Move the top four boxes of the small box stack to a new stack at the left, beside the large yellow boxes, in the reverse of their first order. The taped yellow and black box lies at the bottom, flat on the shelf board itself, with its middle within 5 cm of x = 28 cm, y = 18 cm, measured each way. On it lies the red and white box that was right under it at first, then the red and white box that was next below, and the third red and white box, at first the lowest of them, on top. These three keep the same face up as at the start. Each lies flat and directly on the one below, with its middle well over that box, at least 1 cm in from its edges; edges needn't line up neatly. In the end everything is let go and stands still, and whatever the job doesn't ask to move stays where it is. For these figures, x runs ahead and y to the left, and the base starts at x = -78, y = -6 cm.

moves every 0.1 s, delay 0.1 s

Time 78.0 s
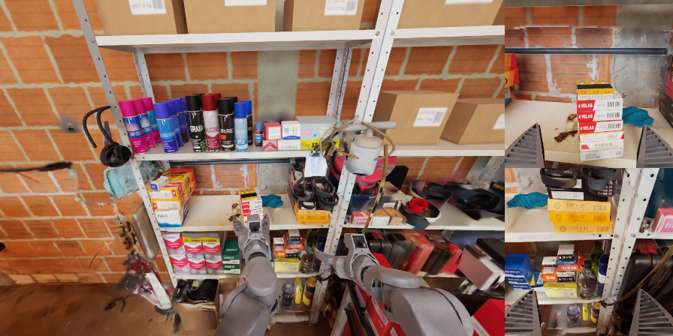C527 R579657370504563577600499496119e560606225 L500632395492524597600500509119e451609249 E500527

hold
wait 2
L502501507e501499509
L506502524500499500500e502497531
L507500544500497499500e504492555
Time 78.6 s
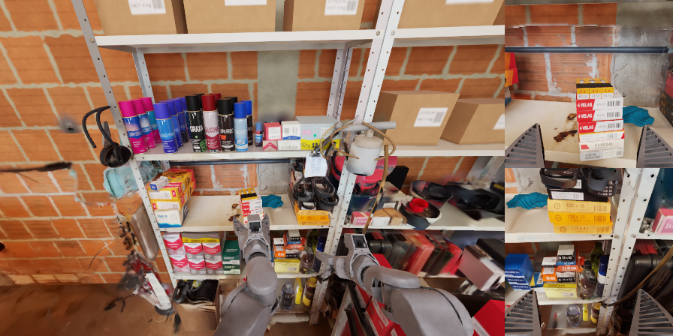C527 R579657369504563577600499496119e560606225 L501634398491525596600500509119e451607255 E500527

L501494557501495500500e505485568
L494487557502494501500e505481564
L492485542502496501500e503484545
L496488521e501492521
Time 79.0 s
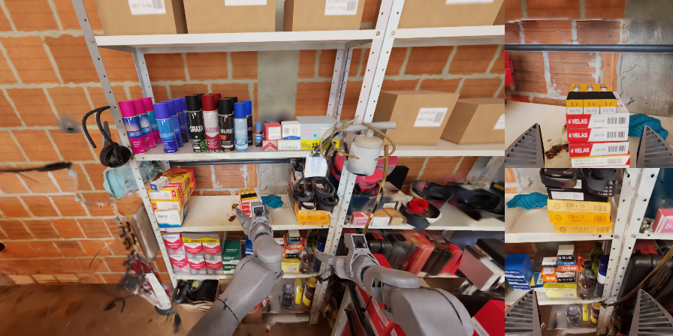C527 R579657369504563577600499496119e560606225 L500633417484525596599500516119e453603273 E500527

L499495506
hold
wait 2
L498499512500500500490
L497498524500500500490
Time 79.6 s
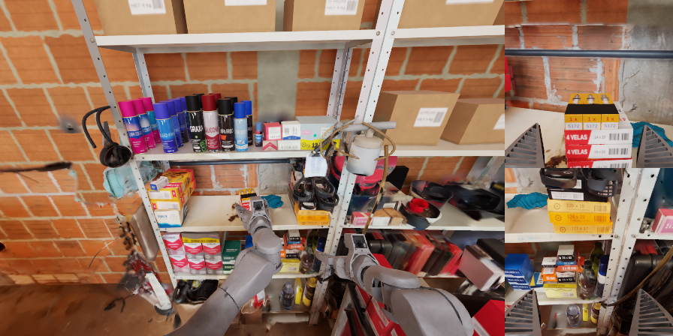C527 R579657369504563577600499496119e560606225 L500632419484525596599500516113e453601278 E500527

L496495525501500500484
L497495521501500500489e510495510
L498498514500500499495e510498503
L502499507
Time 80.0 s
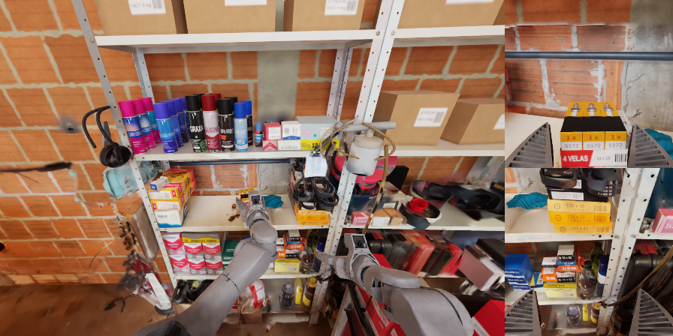C527 R579657369504563577600499496119e560606225 L498632428484524596599500516096e455599282 E500527

L501499503500500500490
L499499502500500501490
L499498501500500501481
L499498501500500501481
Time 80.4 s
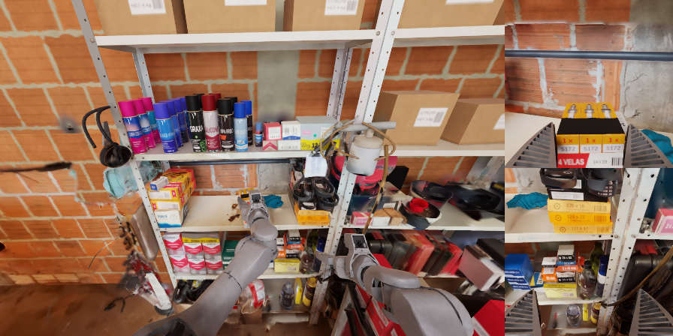C527 R579657369504563577600499496119e560606225 L499632428485525596599500516085e456599282 E500527

L499499501500500500481
L499499501500500500490
L499499501500499500490
L499495500500500500490
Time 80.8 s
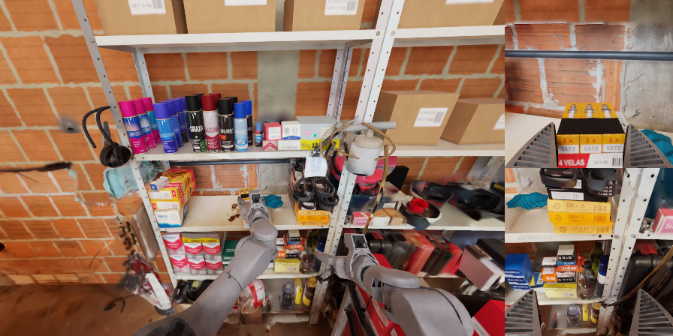C527 R579657369504563577600499496119e560606225 L499632428484525596599500516084e456599282 E500527

L498491500
L490482501
L482477501
L487485500e496504493
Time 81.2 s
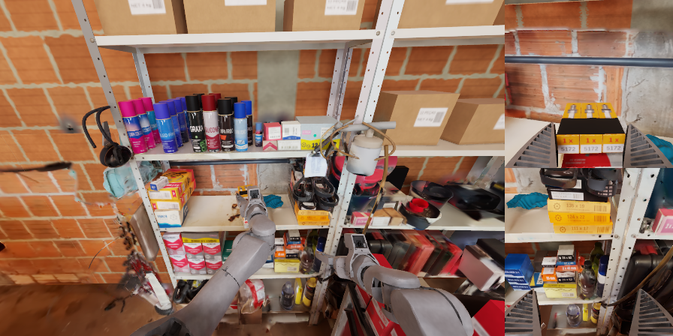C527 R579657369504563577600499496119e560606225 L495624429484524596599500516084e455600282 E500527

L497497499e503503495
L503503498
hold
hold
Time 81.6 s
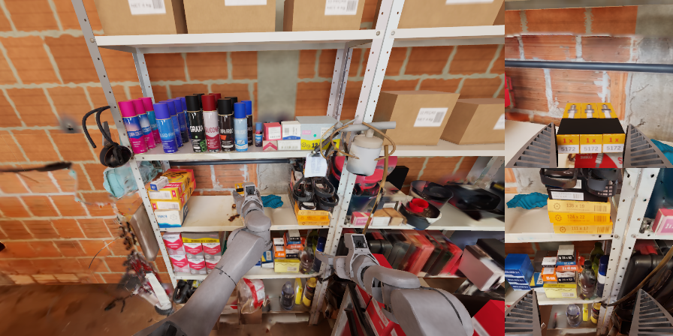C527 R579657369504563577600499496119e560606225 L494624429485525596599500516084e453600280 E500527

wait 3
L492503501e496501498
L472511504500502500490e482504492
L449516506500504500490e466505484
L437515504500505500490e458504480
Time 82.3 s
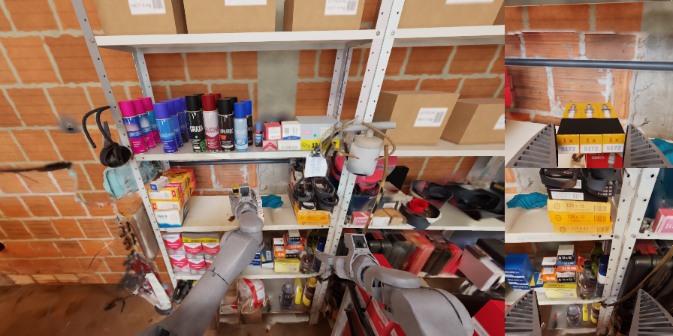C527 R579657369504563577600499496119e560606225 L483627431488525596599500513084e447601277 E500527

L443509501500505500490e460502480
L462504498500504501490e472500486
L485503498e488500493
L498503498
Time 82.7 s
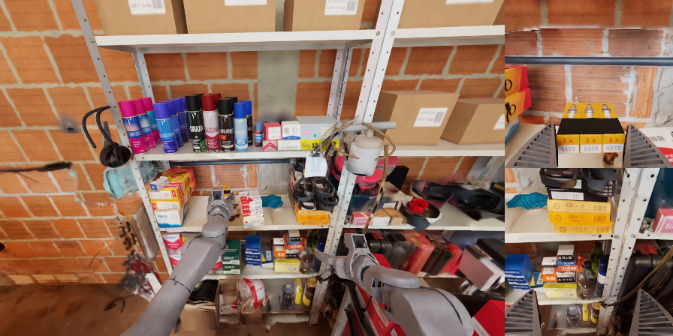C527 R579657369504563577600499496119e560606225 L467629431492524597600500508084e436602271 E500527

hold
hold
hold
L498502502e500500501
L493511506e499499503
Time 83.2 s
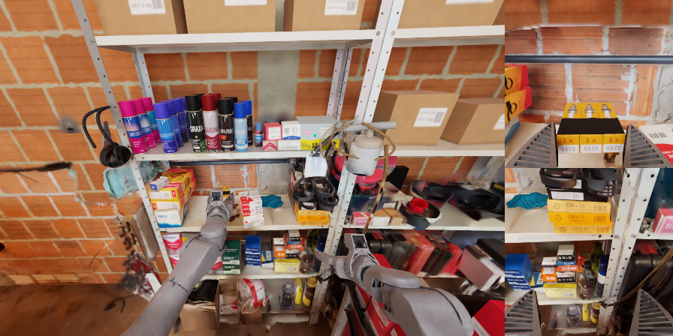C527 R579657369504563577600499496119e560606225 L467630431493525597600500507084e436602271 E500527

L484524510500501500490e497497505
L476532512e496496507
L469538512500501500490e495495509
L467541509500502500490e495495510
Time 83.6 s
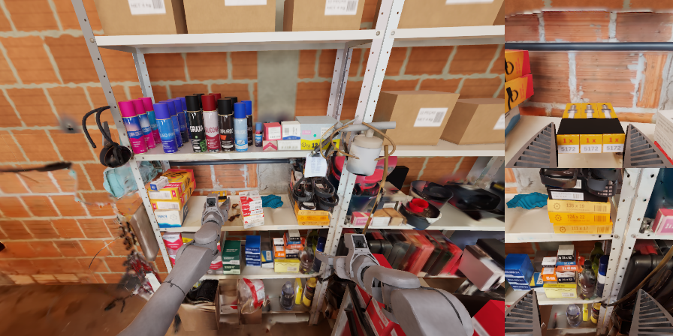C527 R579657369504563577600499496119e560606225 L459643434495525597600499505084e435601273 E500527

L464541505501503500490e494494510
L466539500e494494510
L468534495500502501490e495494509
L474527493500503501490e495495507
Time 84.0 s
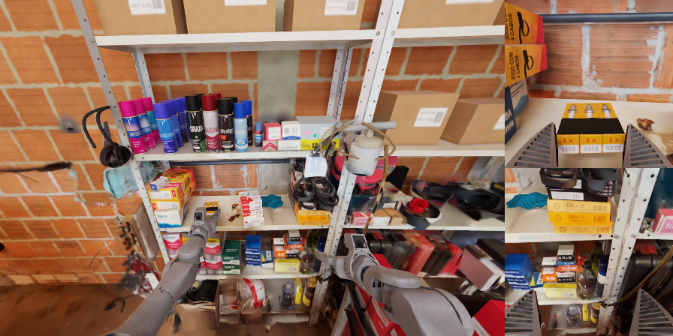C527 R579657369504563577600499496119e560606225 L446659434499525597600499501084e433599276 E500527

L480520493e497496506
L488512496e498497505
L494503499e499498503
L498498501
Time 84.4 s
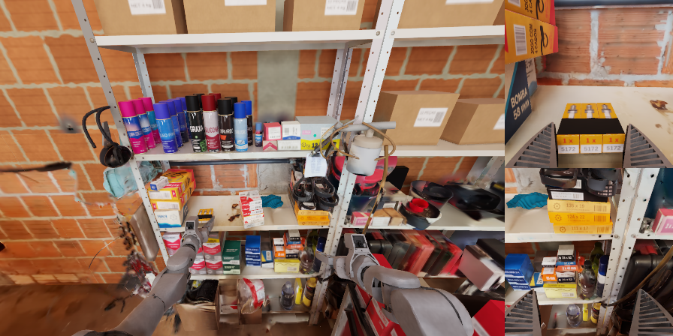C527 R579657369504563577600499496119e560606225 L441665432500525597600500500084e432598278 E500527

L500498501
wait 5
L500503501
L500507501500501500490
L501508500
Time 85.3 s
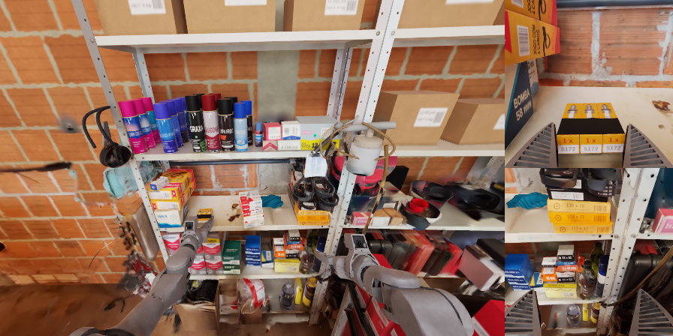C527 R579657369504563577600499496119e560606225 L440667432501525597600500499084e432597279 E500527

L501505500
L502503500
L502502500
L502501500500500500537
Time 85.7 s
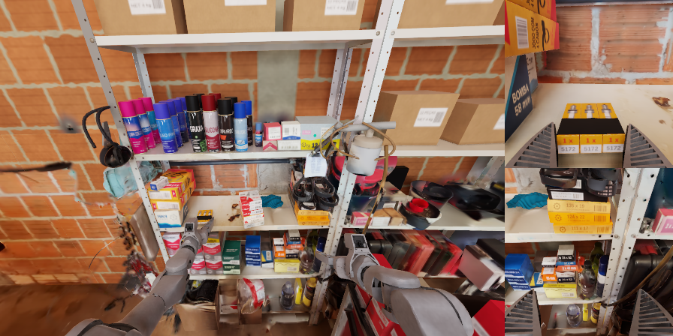C527 R579657369504563577600499496119e560606225 L440667432501525597600500499084e432596281 E500527

L501501499500500500537
L501502499500500500524
L501503499499500500505
L501503499
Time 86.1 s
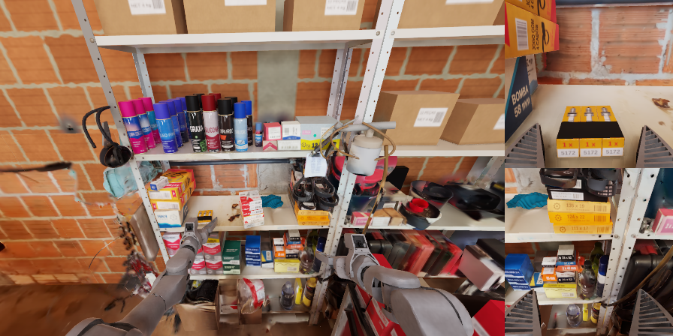C527 R579657369504563577600499496119e560606225 L441667432501525597600500499118e432596282 E500527

hold
L499502499
L499496485
L499491471
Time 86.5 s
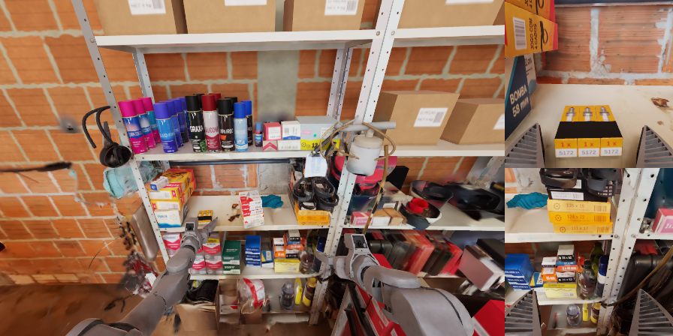C527 R579657369504563577600499496119e560606225 L442665431501524597600500499118e431598277 E500527

L498494465
L498500475
L498499480
L497495482
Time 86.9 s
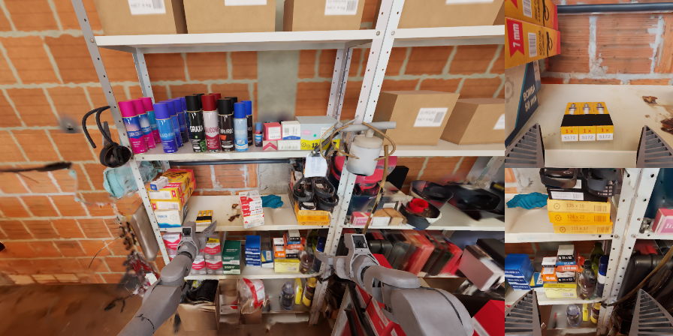C527 R579657369504563577600499496119e560606225 L442663421501525597600500499118e428602264 E500527

L497496482
L497497485
L498498488
L498498491
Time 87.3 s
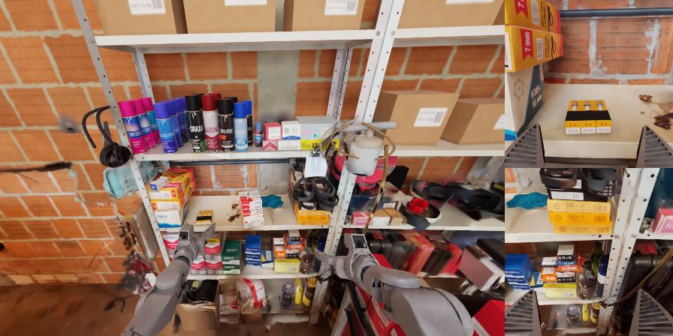C527 R579657369504563577600499496119e560606225 L442661415501525597600500499118e426602257 E500527

L497498493
L497498494
L497498494
L498498494
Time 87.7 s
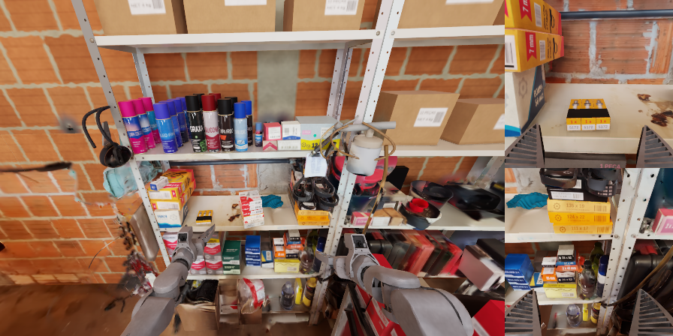C527 R579657369504563577600499496119e560606225 L442661412501525597600500499118e425603254 E500527

L498498495
L497499497
L497499499
L498499500
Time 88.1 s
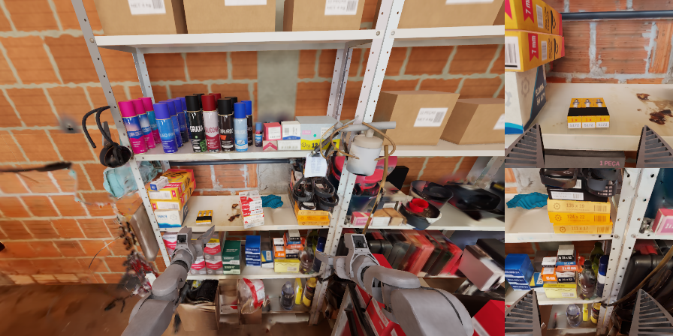C527 R579657369504563577600499496119e560606225 L441660411501525597600500499118e425603252 E500527

L498499500
L498499500
L498499500
L498499500
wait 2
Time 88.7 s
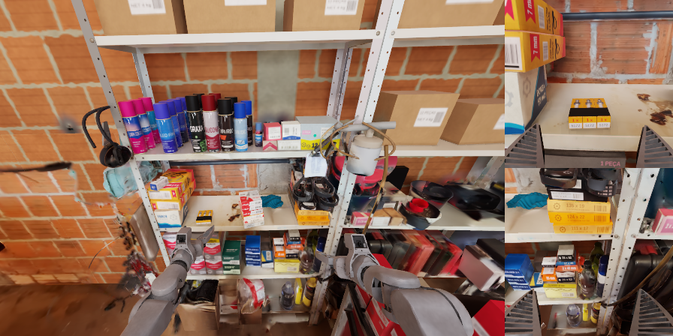C527 R579657369504563577600499496119e560606225 L441660411501525597600500499118e426603252 E500527

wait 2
L505500501e502501502
L519501504500499499500e508503506
L540500507499497499500e517505512
L557496510498496499500e525506518
L570487511499496499500e531506521
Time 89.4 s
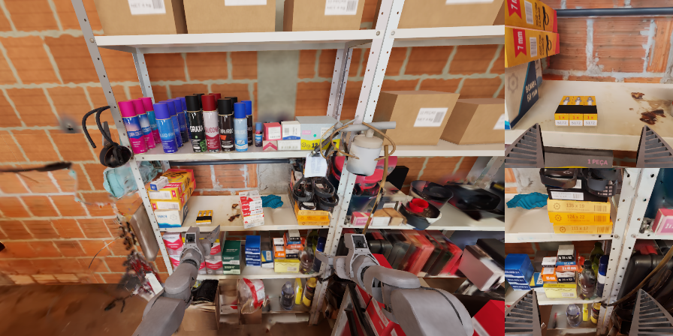C527 R579657369504563577600499496119e560606225 L454661412497527596600499504118e431604256 E500527

L578477510500495499500e536505524
L580468506501495499500e538503524
L578459503502496500500e537500523
L570455499503497501500e535498521
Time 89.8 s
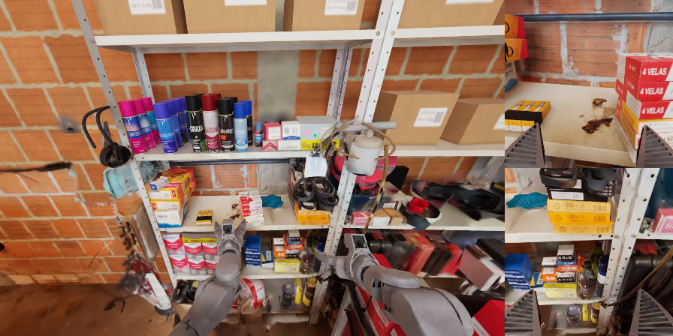C527 R579657369504563577600499496119e560606225 L484652413489528595599499511118e444605264 E500527

L559455497503498501500e530496518
L544462496503498501500e524496514
L527474498e516497509
L513487501e507498505
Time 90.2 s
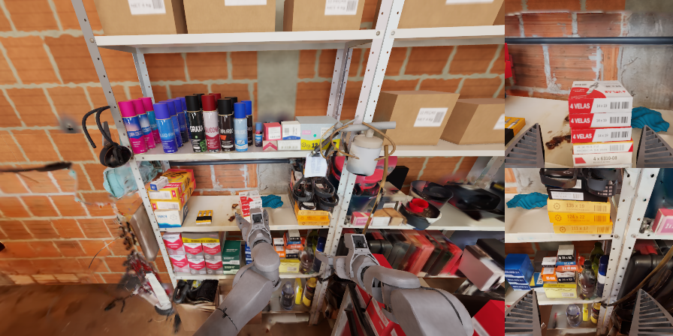C527 R579657369504563577600499496119e560606225 L502639412486525596599500515118e453605269 E500527

L505494501
L503496501
L503497500
L503497500
L503497501
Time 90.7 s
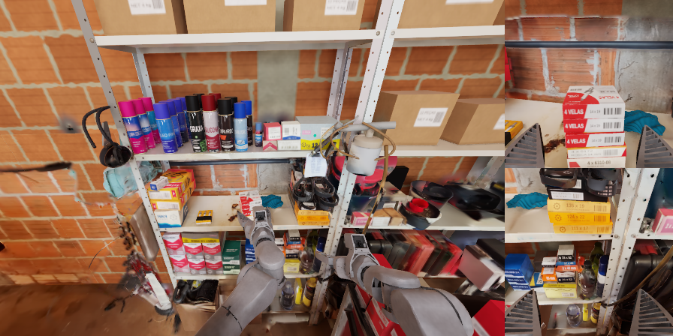C527 R579657369504563577600499496119e560606225 L503638412486525596599500514118e455604270 E500527

L501498501
hold
hold
hold
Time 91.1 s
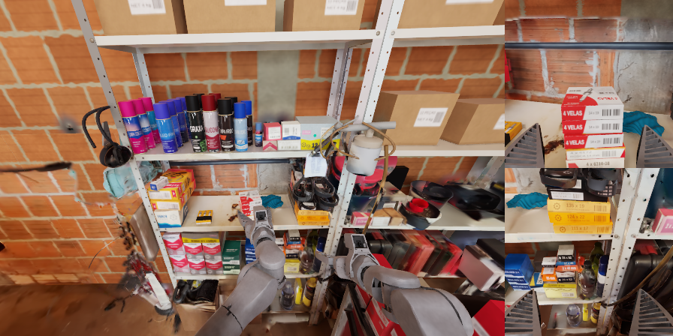C527 R579657369504563577600499496119e560606225 L503637412486525596599500514118e455604272 E500527

L499500512
L497499525
L495498532500499500500
L495498533e512489523
L496498527e510490519
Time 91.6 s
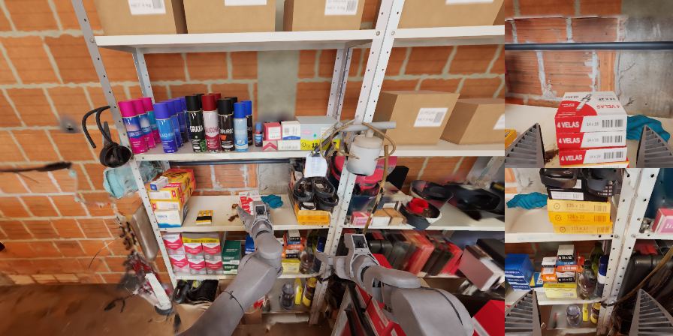C527 R579657369504563577600499496119e560606224 L502638423486525596599501515118e457601278 E500527

L498498520
L498499513
L498500508
L498501504500499499490
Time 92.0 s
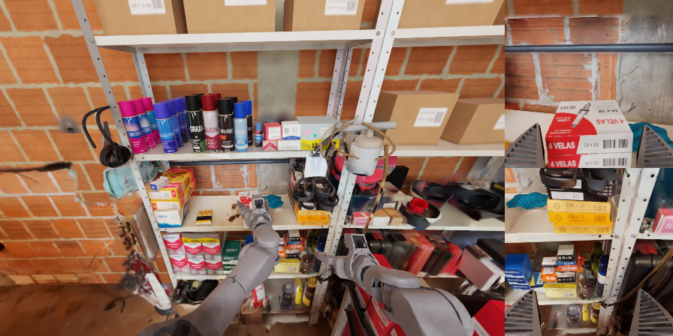C527 R579657369504563577600499496119e560606224 L501637428486524596599501514118e459599283 E500527

L498501502500499499490
L498501500500499499481
L498501500500499500481
L498501500500500500481
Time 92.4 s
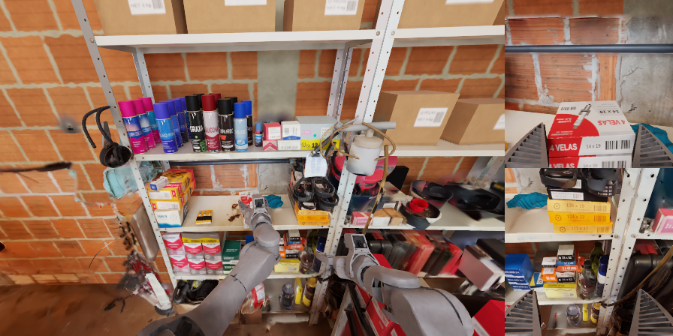C527 R579657369504563577600499496119e560606224 L502637429485524596599501515107e459598283 E500527

L498501500499500500490
L498501500499500500490
L499497500500500500490
L499493500
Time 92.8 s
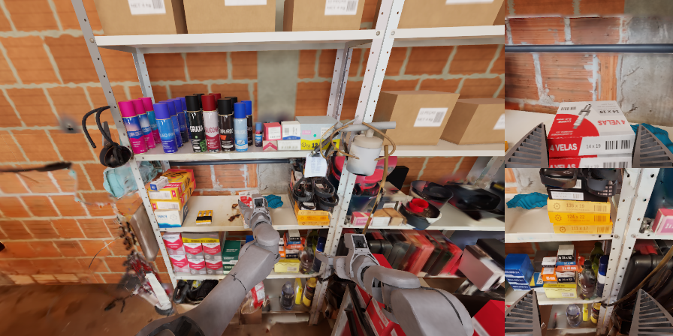C527 R579657369504563577600499496119e560606224 L501636429485524596599501515107e458599283 E500527

L489486500
L479481501
L475481501
L476481500
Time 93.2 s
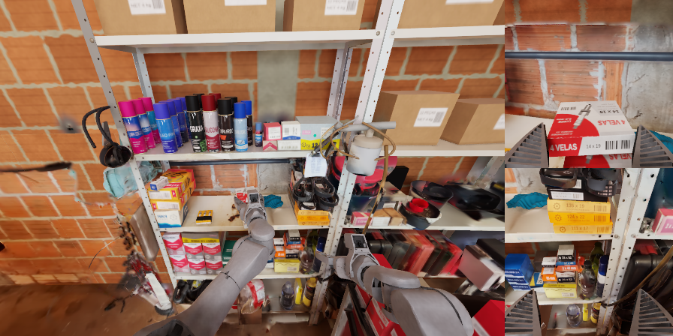C527 R579657369504563577600499496119e560606224 L494630429485524596599500515107e455600281 E500527

L486489499
L496496499
hold
hold
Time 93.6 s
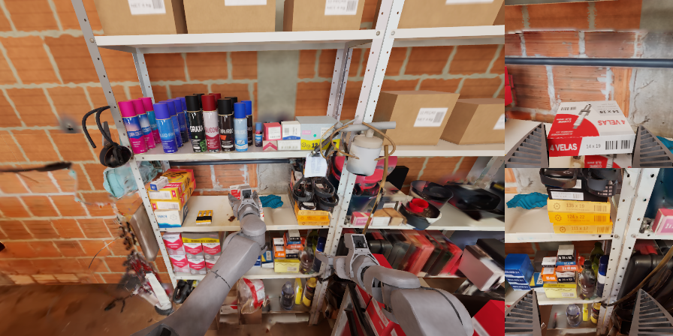C527 R579657369504563577600499496119e560606224 L491627429485524596599501515107e451601279 E500527

hold
hold
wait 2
L498501502e500500500
L489503508501500499490e499500499
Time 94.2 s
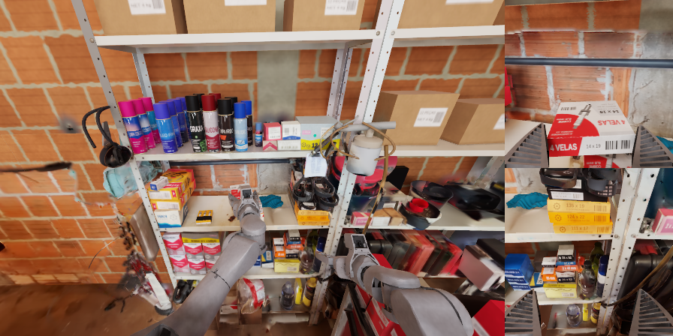C527 R579657369504563577600499496119e560606224 L491627429486524596599500515107e451601279 E500527

L475506514e496501498
L464508518502500499490e494502496
L456512519503501500490e493502494
L451518516503502500490e492503492
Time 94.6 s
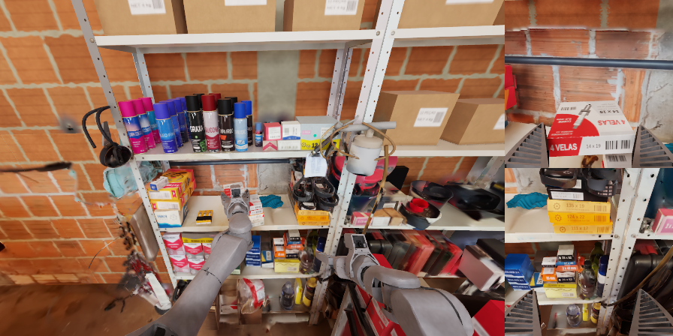C527 R579657369504563577600499496119e560606224 L476630436487522597599499514107e448601278 E500527

L449524511502503501490e491503491
L449529505501504501490e492504490
L452533498500505501490e492504489
L459536492498505501490e493504489
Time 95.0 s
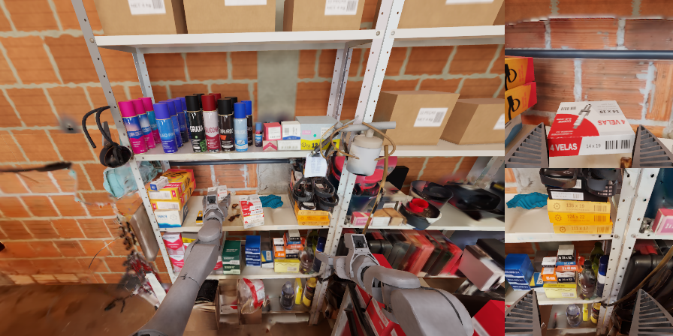C527 R579657369504563577600499496119e560606224 L454640439492520598600499509107e445603274 E500527

L466538486498506501490e494503489
L474536483498506501490e495503490
L481533482497505501490e496503491
L489525485498504500490e498502493
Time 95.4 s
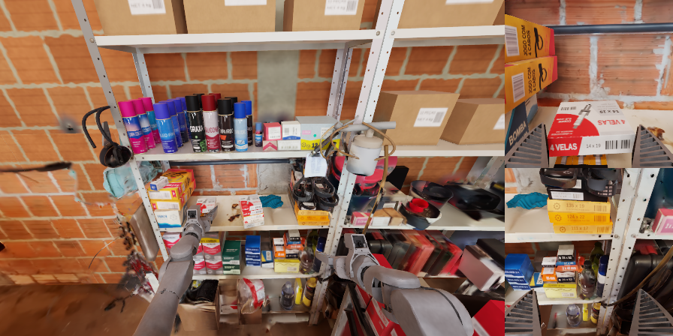C527 R579657369504563577600499496119e560606224 L442654433499523597600501501107e442604270 E500527

L494515490499503500490e499501496
L500507496e500501498
L501502499
hold
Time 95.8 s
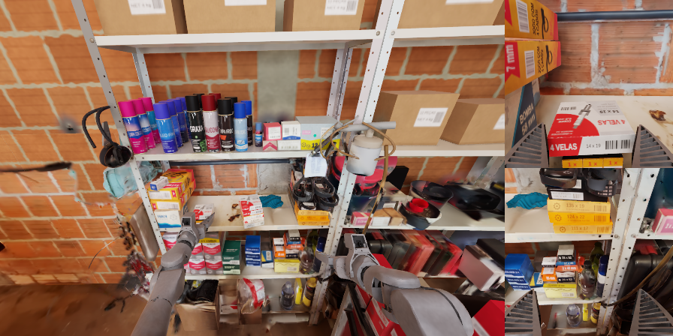C527 R579657369504563577600499496119e560606224 L440659430502524597600500498107e442604269 E500527

hold
hold
L501504501
L501509500
L500506501
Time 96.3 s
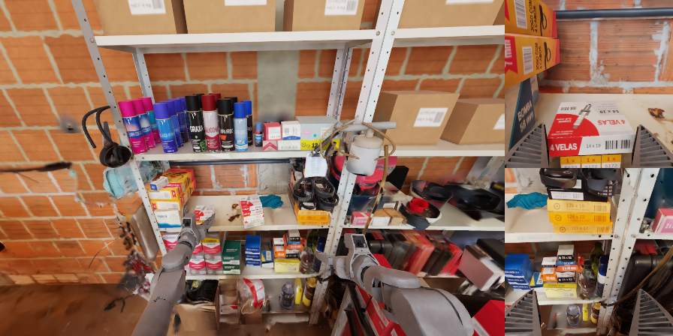C527 R579657369504563577600499496119e560606224 L441661430502524597600500498107e442604269 E500527

L498503502
L498500502
L498499501
L498500500500500500514
